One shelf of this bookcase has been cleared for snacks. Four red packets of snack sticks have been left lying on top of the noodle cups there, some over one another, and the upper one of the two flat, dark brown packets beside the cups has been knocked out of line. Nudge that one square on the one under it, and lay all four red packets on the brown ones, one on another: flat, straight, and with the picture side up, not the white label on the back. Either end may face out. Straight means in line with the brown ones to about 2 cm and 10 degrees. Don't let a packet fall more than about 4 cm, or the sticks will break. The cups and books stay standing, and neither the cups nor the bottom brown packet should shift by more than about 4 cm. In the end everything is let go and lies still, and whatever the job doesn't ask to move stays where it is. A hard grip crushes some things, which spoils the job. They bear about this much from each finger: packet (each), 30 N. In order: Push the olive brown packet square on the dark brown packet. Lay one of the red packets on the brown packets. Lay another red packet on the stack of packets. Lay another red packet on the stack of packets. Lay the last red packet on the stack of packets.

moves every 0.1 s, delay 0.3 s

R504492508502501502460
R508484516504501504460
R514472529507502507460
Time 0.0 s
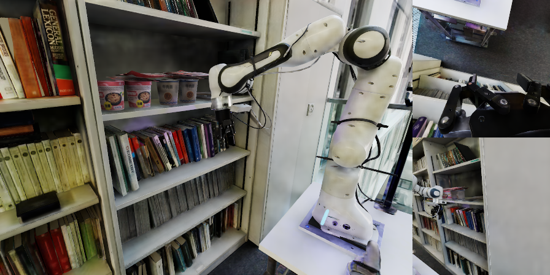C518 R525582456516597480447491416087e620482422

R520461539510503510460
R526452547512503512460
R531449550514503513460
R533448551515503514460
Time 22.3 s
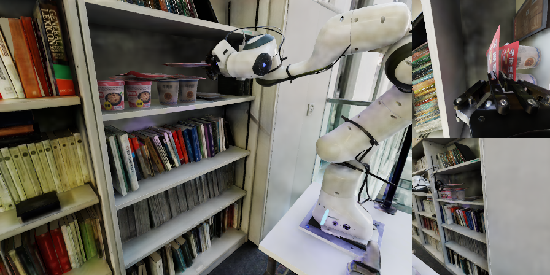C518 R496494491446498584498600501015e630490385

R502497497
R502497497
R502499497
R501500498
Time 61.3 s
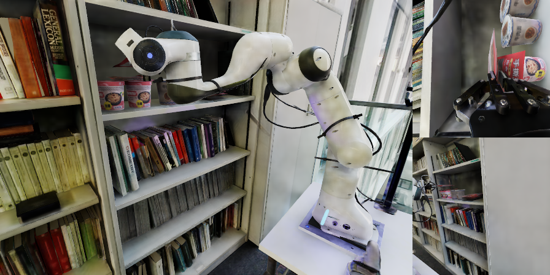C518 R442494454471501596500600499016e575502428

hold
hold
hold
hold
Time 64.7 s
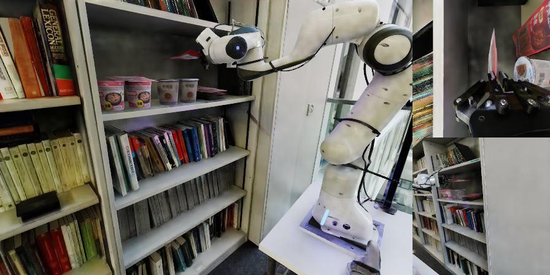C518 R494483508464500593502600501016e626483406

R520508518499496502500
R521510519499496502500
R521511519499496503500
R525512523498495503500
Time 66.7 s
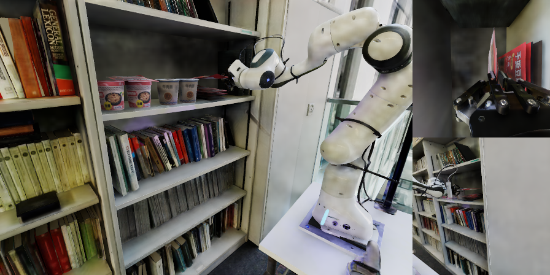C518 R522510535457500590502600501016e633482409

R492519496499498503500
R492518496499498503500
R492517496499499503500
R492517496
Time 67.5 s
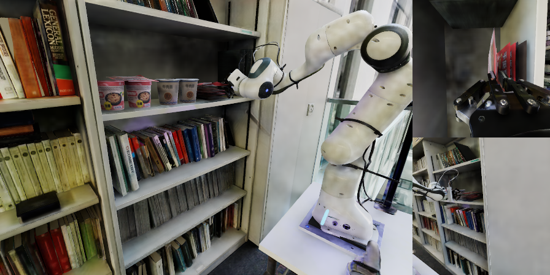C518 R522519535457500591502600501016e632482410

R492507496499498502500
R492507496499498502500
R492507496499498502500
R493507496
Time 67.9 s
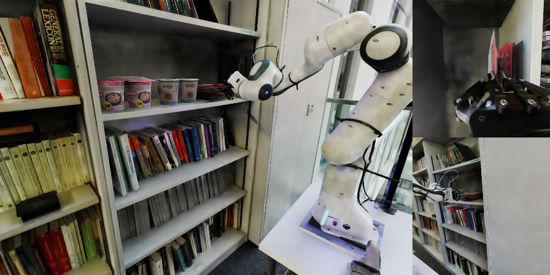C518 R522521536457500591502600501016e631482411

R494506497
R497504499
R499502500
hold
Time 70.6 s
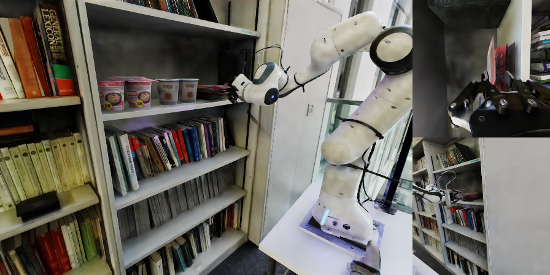C518 R527523530456498590500600502041e635483405

R517502495
R515501495
R513500497498499500480
R512500499498499500480
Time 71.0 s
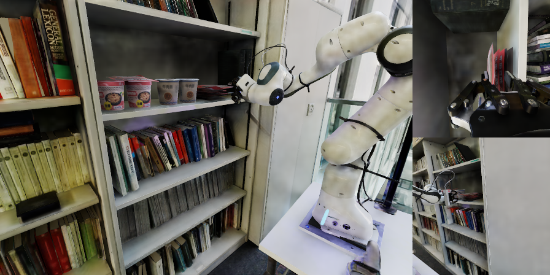C518 R531523529457498590500600502041e638484402

R510500499498499500483
R507501498497499501493
R505502497
R504501496
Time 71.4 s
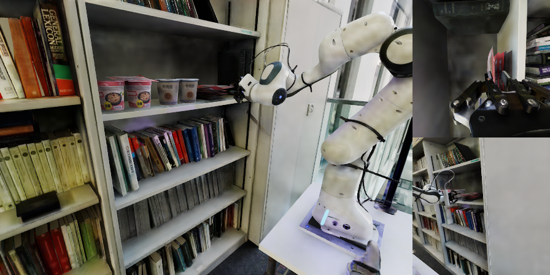C518 R534523529457498590500600502024e639484401

R504501496
R504501496
R504500497
R503500497
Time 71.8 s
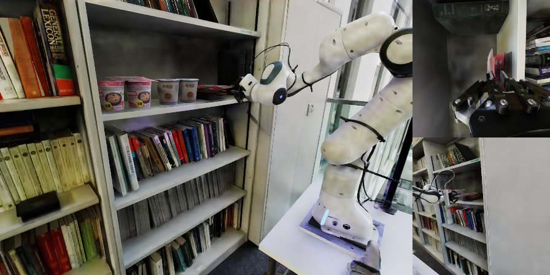C518 R535523530457499590500600502021e640484401

R501501498
R500501498
R499501499
R498500499
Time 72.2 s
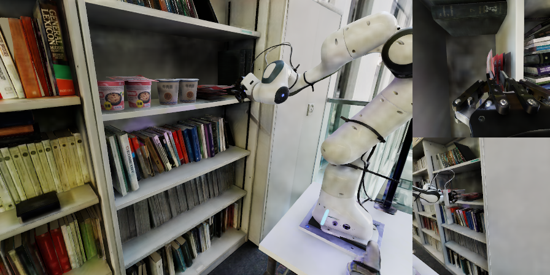C518 R536523529456500590499600500021e640485400

R498500500
hold
hold
hold
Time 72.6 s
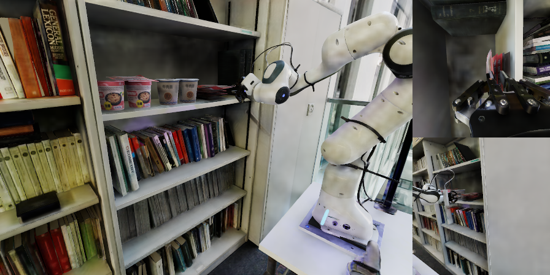C518 R536523529456500590499600500021e641485400

R497500504501501499484
R494500506501501499484
R487500512501501499487
R481500519
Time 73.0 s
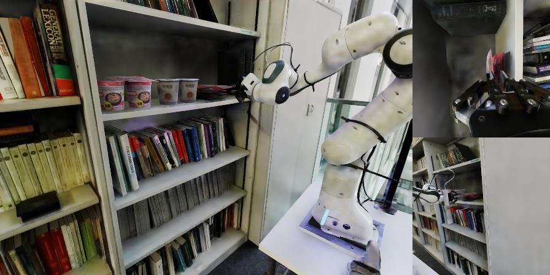C518 R536523528456500590499600500020e641485400

R473499527
R466499533
R464500534
R463500534
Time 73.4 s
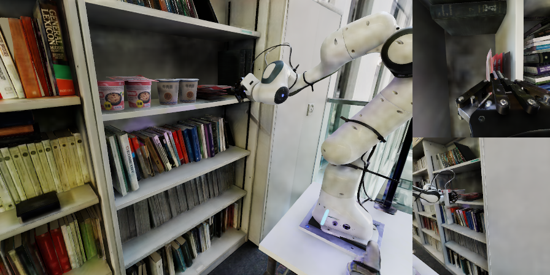C518 R535523530456500590499600500005e640484401

R469500528
R475500522
R482499515
R487498510
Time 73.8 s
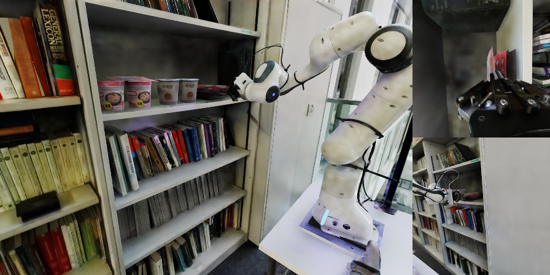C518 R528523537456500590499600499005e634482409

R495498497
R501497486
R507495472501501499495
R515491461500502499514
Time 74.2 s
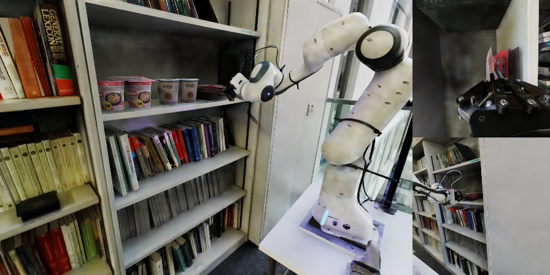C518 R525524540456501590499600499005e631482413

R519491459
R510491456499503498500
R499493455499503498493
R489494455498502498486
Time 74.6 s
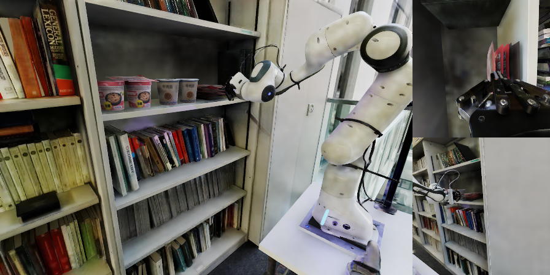C518 R524522534455500589499600499007e633482409

R491498468498502498490e509505484
R488498471498503498540
R485499472499503498540
R479497468499503498540
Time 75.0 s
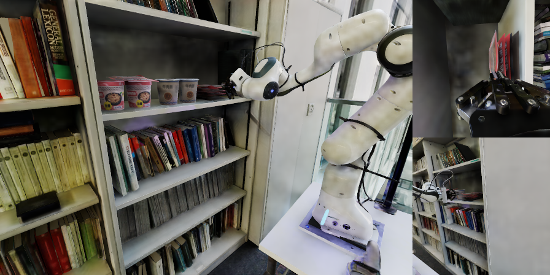C518 R521518522455501589499600499006e637484402

R484497476500503498533
R482495476500504498524
R479494476500504498514
R473493472499504499506
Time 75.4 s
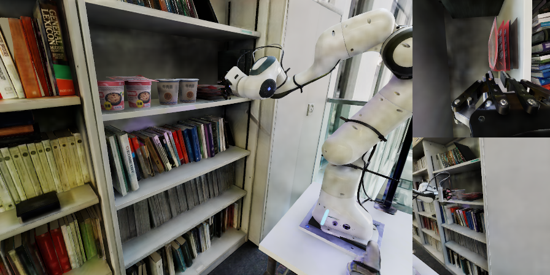C518 R515518512455502589500600497028e638485399

R478495479499503499500
R476496480499503498500
R473497481498503498500
R467497476498503498500
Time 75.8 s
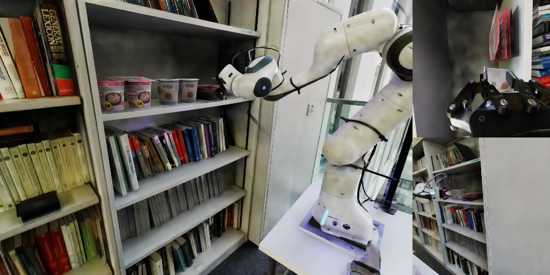C518 R508516503456502590500600498048e637485398

R473499482498503498500
R471500481498503498500
R470500481497504497500
R466499476497504497500
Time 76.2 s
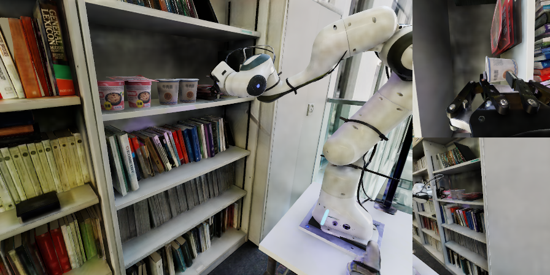C518 R501513495456501590500600498048e635485399

R473501482497503497500
R471501481497503497500
R470501481497504497500
R466500476497504497500
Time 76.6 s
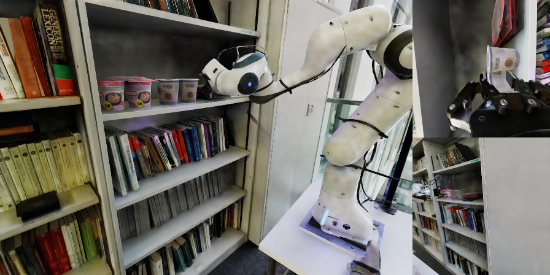C518 R493511487456502590500600498048e632484401

R472502481496503497500
R471503481496503497500
R470502480496504497500
R466501476496504497500
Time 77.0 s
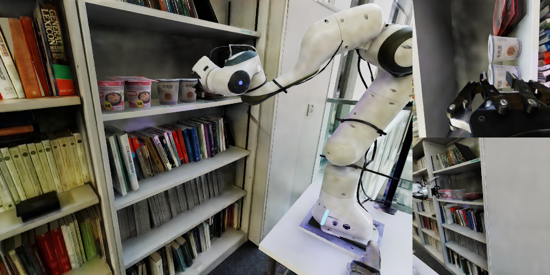C518 R485510480456501590500600499048e627483404

R472504481495503497500
R470505481495503496500
R469504481495504496500
R465503476495504496500
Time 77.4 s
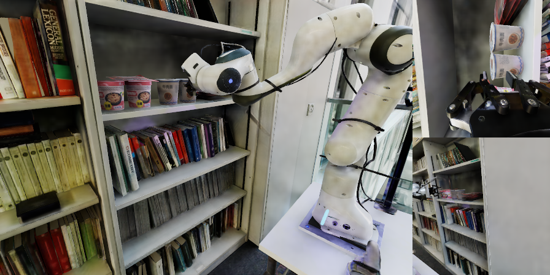C518 R476508472456501590499600499048e621483408

R472505482495503496500
R469505481495503496500
R468503481496503496500
R463501476497503496500
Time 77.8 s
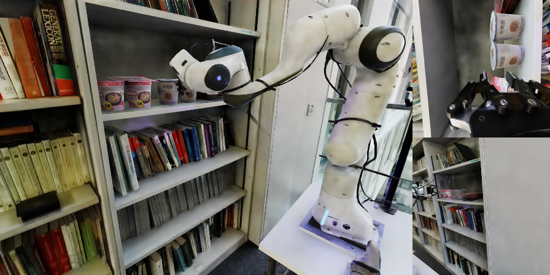C518 R469506464457502590499600498048e614483414

R469503482497502496500
R467504482496502495500
R465503482496503495500
R462501477497503495500
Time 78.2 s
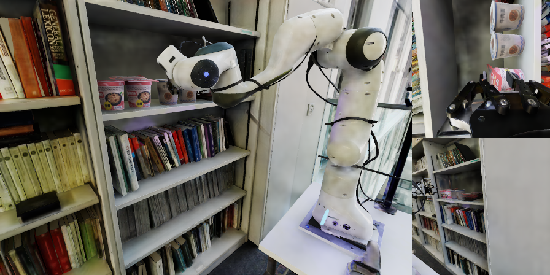C518 R461505456458503591499600497048e605485419

R469504482496503495500
R468506482496503495500
R468505483496503495500
R468504482497503495500
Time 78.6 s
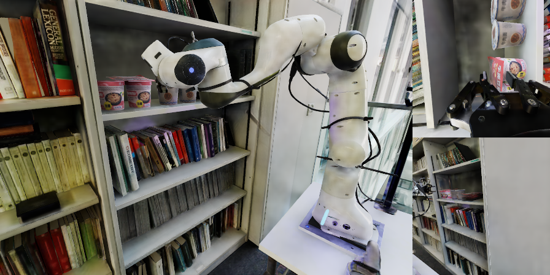C518 R452503448458503591499600496048e595489424

R473506486496503495500
R476507490497503495500
R480507494497503495500
R483506496498503495500
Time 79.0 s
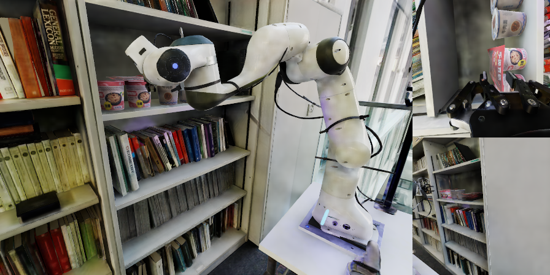C518 R445502441458504591499600495048e585495425

R485506497498503495500
R488506497498503495500
R489506498498503495500
R490506499498503495500
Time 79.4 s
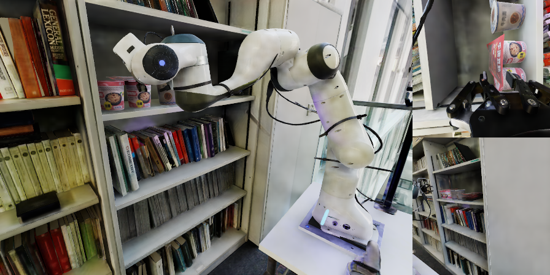C518 R439501437458505591499600494048e578500424

R491506499499503495500
R492506500499503495500
R494507501499503495500
R496508503499503495500
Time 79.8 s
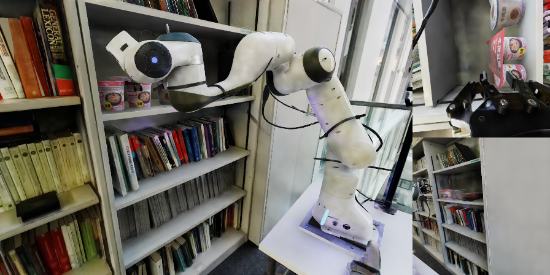C518 R436501434458506591499600493048e575502422

R497508505499503495500
R498507506499503495500
R499507506499503495500
R499507505499502495500
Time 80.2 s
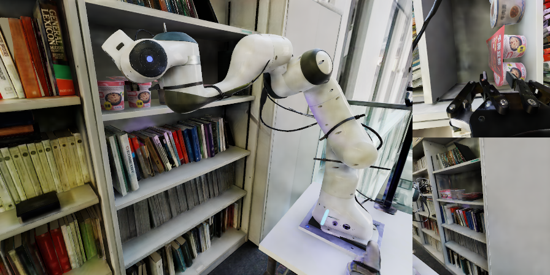C518 R435501433458506591499600493048e572504421

R499507504499502496500
R500505502
R500503501
hold
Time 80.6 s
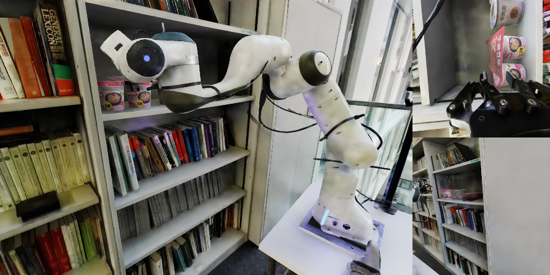C518 R435502434460507591502600493048e571505421

hold
hold
hold
hold
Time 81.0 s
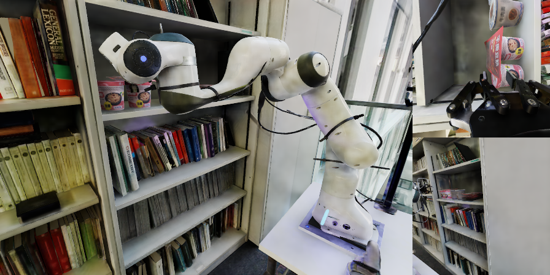C518 R434502434461508592504600493048e570506421

hold
R501507503501503501500
R500512506503506502500
R497520512505510503500
R494526515507513504500
R489521523506511505500
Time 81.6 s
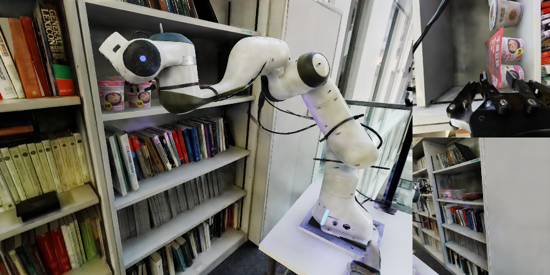C518 R435503435462508592504600493048e570507420

R485516530505508505500
R485506534503504505500
R487498536502502505500
R488495532501500505500
